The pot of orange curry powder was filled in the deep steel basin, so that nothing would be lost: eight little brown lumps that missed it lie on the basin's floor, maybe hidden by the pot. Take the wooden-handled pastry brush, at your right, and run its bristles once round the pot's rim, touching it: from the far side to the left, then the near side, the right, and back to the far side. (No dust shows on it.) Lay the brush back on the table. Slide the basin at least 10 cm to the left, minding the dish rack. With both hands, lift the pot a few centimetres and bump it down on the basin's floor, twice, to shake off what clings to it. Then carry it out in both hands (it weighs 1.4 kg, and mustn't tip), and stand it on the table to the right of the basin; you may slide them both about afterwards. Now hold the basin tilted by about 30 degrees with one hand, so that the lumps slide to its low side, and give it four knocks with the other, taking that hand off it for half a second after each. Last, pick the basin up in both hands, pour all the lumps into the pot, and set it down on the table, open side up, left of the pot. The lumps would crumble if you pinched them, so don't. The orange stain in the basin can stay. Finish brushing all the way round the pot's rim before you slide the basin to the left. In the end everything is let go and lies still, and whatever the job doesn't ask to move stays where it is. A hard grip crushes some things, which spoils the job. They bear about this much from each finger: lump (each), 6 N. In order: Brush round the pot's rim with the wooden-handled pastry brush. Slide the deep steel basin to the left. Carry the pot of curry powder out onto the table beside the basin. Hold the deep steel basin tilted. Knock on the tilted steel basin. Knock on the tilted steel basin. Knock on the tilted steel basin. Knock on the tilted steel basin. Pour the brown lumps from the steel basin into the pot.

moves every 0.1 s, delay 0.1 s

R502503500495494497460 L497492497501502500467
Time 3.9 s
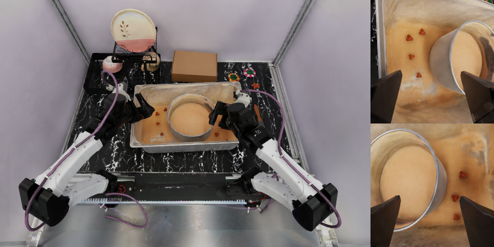C561 R537691366482554582594534498086 L455686371532554578587450499086

R503505500489489494460 L494485494502504499467
R515499506485484492469 L488483491500505501476
R523486511485482492500 L482481491500506502500
R536477520485481493500 L475487491496507505500
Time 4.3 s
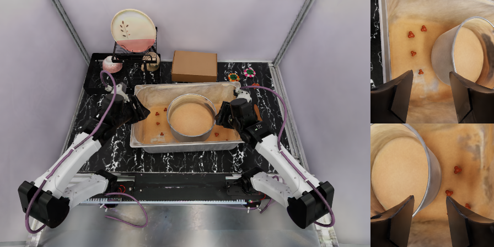C561 R541694368481564575595530498046 L453686369533556576587451499053

R544475523484480492500 L470495490491508508500
R552480527482481490500 L462499486488509512500
R557489529481483489500 L457500483486509514500
R560499529480484487500 L452500480485509517500
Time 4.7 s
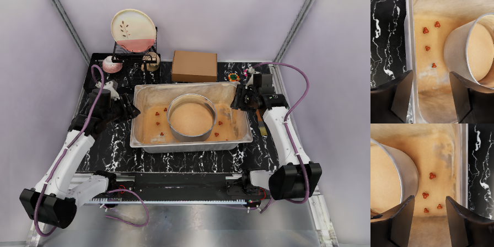C561 R562688381483579559598521500045 L440685368529566570591459501053

R564504529480487486500 L448500477485509519500
R560513532483488486500 L445501477485508522500
R556522534485489486500 L443502477485508523500
R546538530488490487500 L447501480486507521500
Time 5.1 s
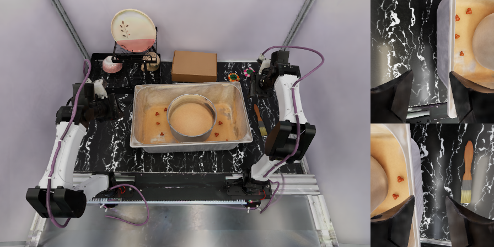C561 R580691393488589544599511503045 L425685364518578560597474504053

R539547528490491488500 L449500484487505520500
R531552522491492489500 L458498488490504516500
R528551524493493490500 L465497491492502513500
R523548525496494492500 L477495493496501508500
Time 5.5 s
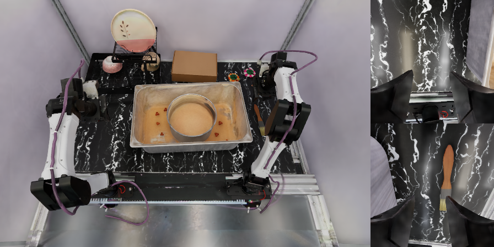C561 R590709399494596528600504509045 L411686361506587550600491504053

R521545524498496493500 L486493496500500504500
R515536519501497495500 L492492498
R511530514502498497500 L495492499
R506522505501498499500 L496492499
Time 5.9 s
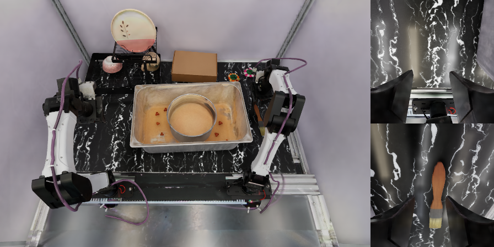C561 R594724403497597522599501511045 L407686360502588547600496504053

R503521497498499500500 L497492499
R502515496497499500500 L497492500
R502510497 L498492500
R502505499 L499493500
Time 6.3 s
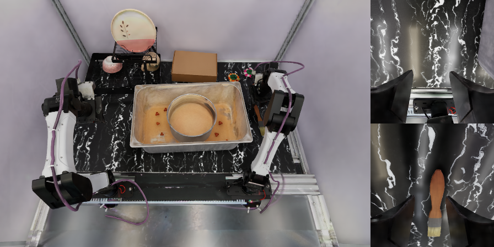C561 R595729403497598521599501512045 L406685360501588548600496504053

R502503499 L501496500
R502503499 L501498499
R502503499
R502503499
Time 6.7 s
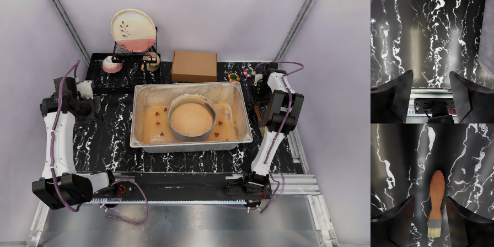C561 R595729403497598521599501512045 L406684359501587549600497504053

R502503499
R501502499
hold
hold
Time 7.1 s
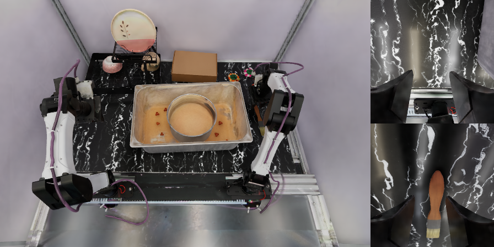C561 R595730403497598521599501513045 L407684359502587549600496503053

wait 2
R505505497500501500500
R510510495500503500500
R510513495500503500500
R507512497
R503510501
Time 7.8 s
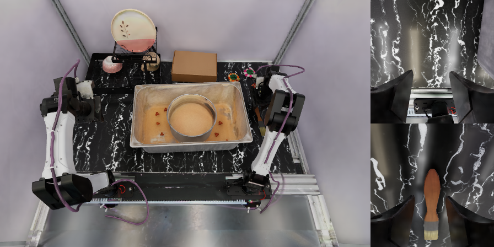C561 R598733401497598520599501510045 L407684359502587549600496503053

R500510503
R498509503
R498508502
R498507501
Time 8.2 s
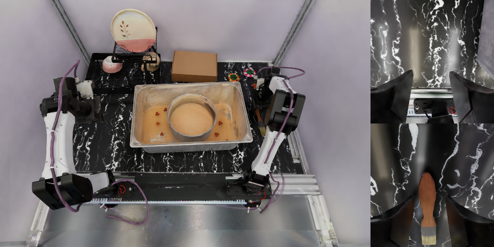C561 R599735401498598520600500509045 L407684359502587549600496503053

R498509501
R498509501
R498509501
R498509501
R498509501
R498509501
R498509501
R498509501
R498509501
R498508501500500500490
R498508501500500500490
R497507501500500501482
R497507500500500501488
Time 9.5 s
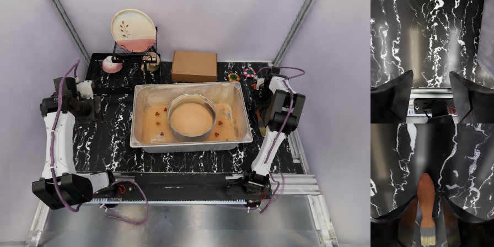C561 R599735401499598521600499509035 L407684359502587549600496503053

R497506500500500501492
R497506498
R497505498
R497505498
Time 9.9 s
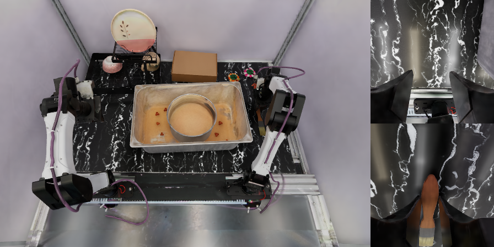C561 R599735402499598522600499509025 L407684359502587549600496503053

R497504498499500501475
R497504498499500501475
R496503498499500501478
R497503498499500501478
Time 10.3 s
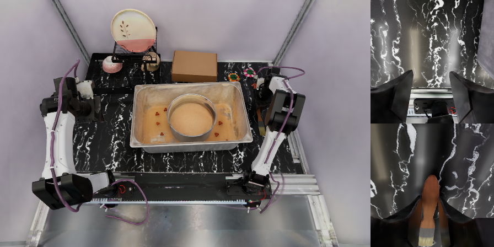C561 R599735402499598522600499509023 L407684359502587549600496503053

R496486497500500501478
R496470497
R494454494501500501490
R493438492
R492418494506500501490
R492402496511500500490
R491394495514500500490
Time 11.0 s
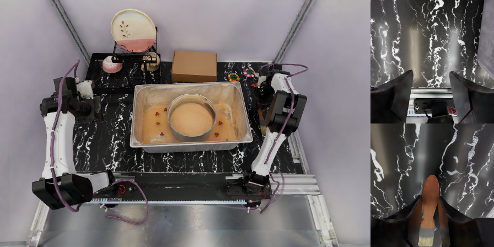C561 R599726400498598520600500509023 L407684359502587549600496503053

R489394492515499500490
R486399489515499501490
R484403487514499501490
R480410491515500501490
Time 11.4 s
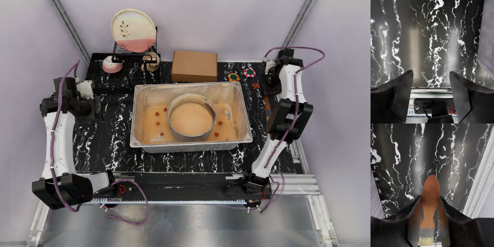C561 R598700400501594533599496509023 L407684359502587549600496503053

R476414497516500501490
R464425509518499501490
R454433519520499502490
R440454526518498503490
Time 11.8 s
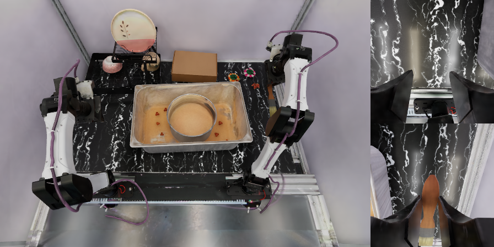C561 R594681403502589546599493510023 L407684359502587549600496503053

R433470531516497504490
R429474534517497504490
R428473537518496505490
R428478535518496504490
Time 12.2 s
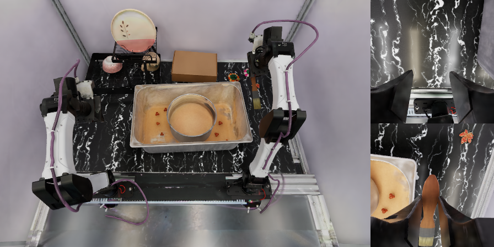C561 R573675411495583555598494518023 L407684359502587549600496503053

R427483534517496504490
R426476529520496504490
R425469525523495504490
R424481521521495503490
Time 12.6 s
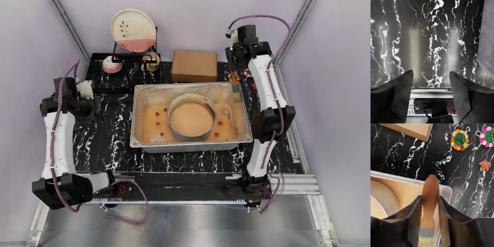C561 R550674419488576564596492527023 L407684359502587549600496503053

R424494520518495503490
R427490517517496503490
R430482516517496504490
R443482513513498505490
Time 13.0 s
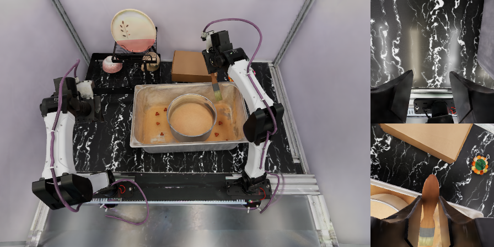C561 R527677422482569570592488536023 L407684359502587549600496503053

R453482509510499505490
R468476505509500505490
R479470502508500506490
R487469501508501506490
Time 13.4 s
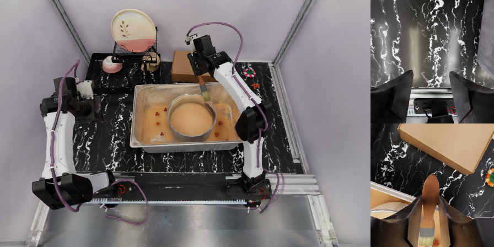C561 R514680423479567571590486541023 L407684359502587549600496503053

R491468502508502506490
R492471502507502506490
R492471502507502506490
R492471502507502506490
R492471502507502506490
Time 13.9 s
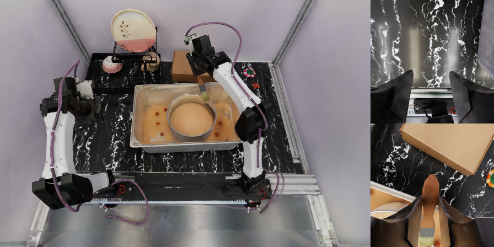C561 R513679423478567571590486540023 L407684359502587549600496503053

R493473502507501505490
R495480501505501504490
R498487500504500502490
R501490500
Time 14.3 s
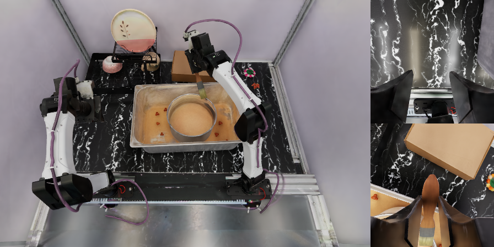C561 R511675424477563574591488539023 L407684359502587549600496503053

R501491500
R502492499
R502493498
R502495498
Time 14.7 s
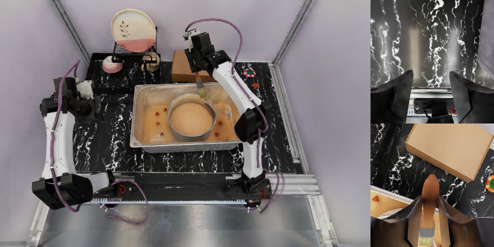C561 R511674424476562575592488539023 L407684359502587549600496503053

R501498499
R501503500
R501506500
R501507500
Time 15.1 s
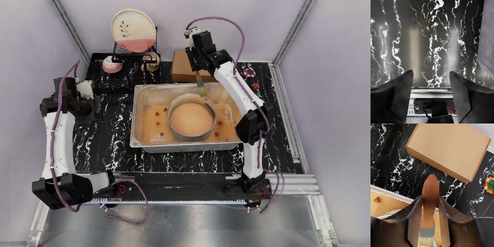C561 R511671424476560576592488538023 L407684359502587549600496503053

R501507500
R500507500
R500507500
R500507500
R501507500
R501506500
R500504501
R500502501
hold
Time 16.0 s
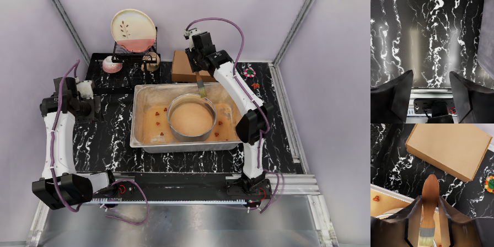C561 R511672423476561576591488539023 L407684359502587549600496503053

hold
R486518505501489497490
R473535508502477495490
R460540506502471496490
R452536501501469499490
R442527492499464501490
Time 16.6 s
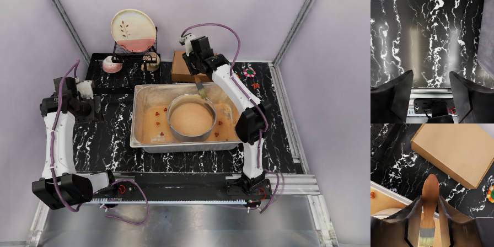C561 R506679425467561572584484552023 L407684359502587549600496503053

R436526482498459500490
R427521473497454501490
R421513465498452503490
R422505459498454505490
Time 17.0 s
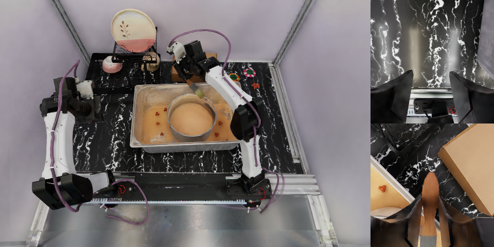C561 R492686422447563556561483577023 L407684359502587549600496503053

R427503454499458506490
R436506450497462505490
R444511447496466504490
R451504441496469505490
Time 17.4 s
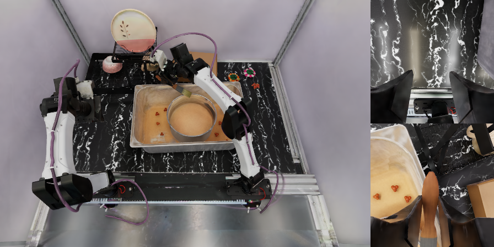C561 R471686412427559533529483594023 L407684360502587549600496503053

R457497436496471505490
R462495431493473506490
R468495428489475506490
R476493430487479506490
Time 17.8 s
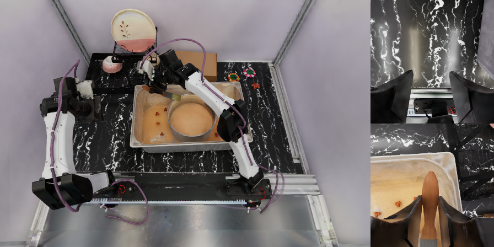C561 R457687397419557513506485599023 L407684360502587549600496503053

R480485433486482507490
R484481435485486508490
R485478439485490509490
R491481443486495509490
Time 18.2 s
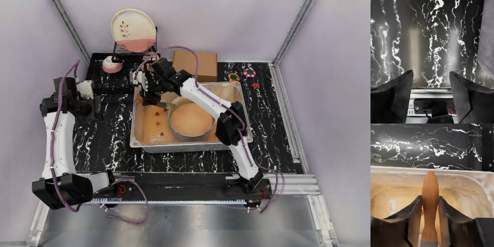C561 R451689382416555496491495599023 L407684360502587549600496503053

R494482448487497510490
R501485453489501509490
R506486457491504508490
R513490464492509505490
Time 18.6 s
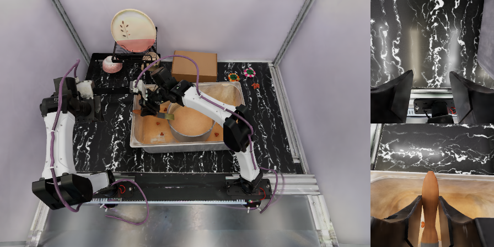C561 R451689369414550490491503600023 L407684360502587549600496503053

R518493471494514501490
R518490490496524498490
R519486507499532496490
R518484522502539496490
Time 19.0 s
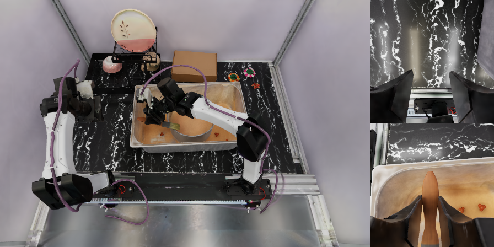C561 R457689361414551500504507600023 L407684360502587549600496503053

R520485530505543496490
R523494532505545494490
R526502531505545492490
R529514530505545491490
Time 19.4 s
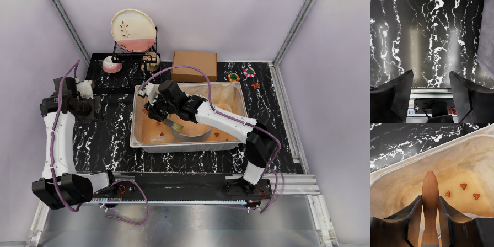C561 R462686368423554533539499592023 L407684360502587549600496503053

R533524528504545489490
R536518525505543493490
R537508523507542498490
R538506518506535501490
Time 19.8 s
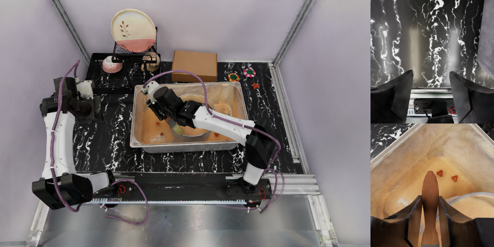C561 R471690376449556565573488568023 L407684360502587549600496503053

R536501514506529504490
R531497503505515506490
R529498493503503505490
R528500488503492504490
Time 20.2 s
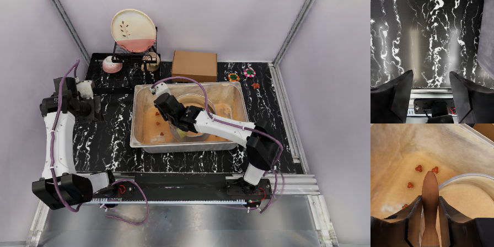C561 R479692377461553576583485553023 L407684360502587549600496503053

R527500488503485503490
R526500489504479503490
R524501489504476502490
R521501491504474502490
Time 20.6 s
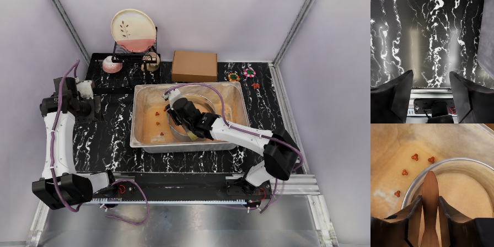C561 R490694373450550571576486563023 L407684360502587549600496503053

R518500494504472502490
R515504500502472502490
R513509504501472502490
R507504512502472503490
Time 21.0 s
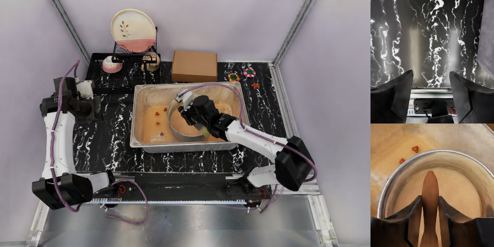C561 R499695375436548560562486577023 L407684360502587549600496503053

R503499516503472505490
R500497519503473506490
R498496520503473506490
R495491522504474507490
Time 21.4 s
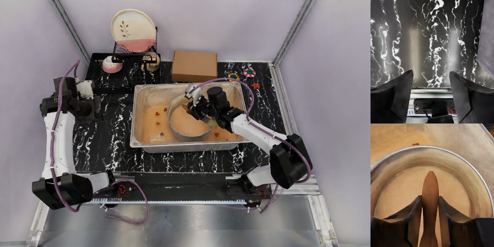C561 R503697380426546549549488586023 L407684360502587549600496503053

R492488524504475508490
R487487522503475509490
R483489521502475510490
R477490517500475510490
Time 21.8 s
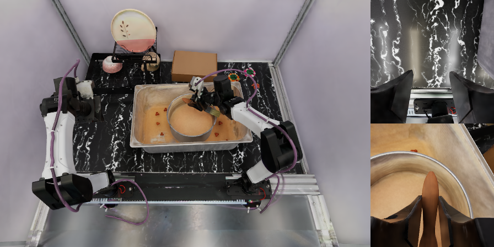C561 R503696390416540536533487593023 L407684360502587549600496503053

R474492513499475510490
R468491509498475510490
R466490505497475511490
R463488502496475512490
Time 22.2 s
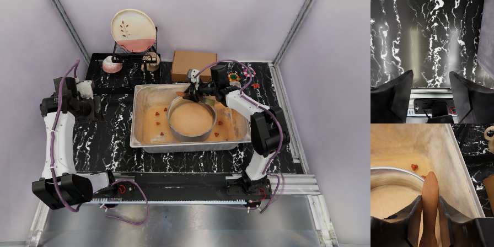C561 R496694398407532520516486598023 L407684360502587549600496503053

R461487499495476513490
R458487493495476514490
R454486488495476514490
R452487487496479514490
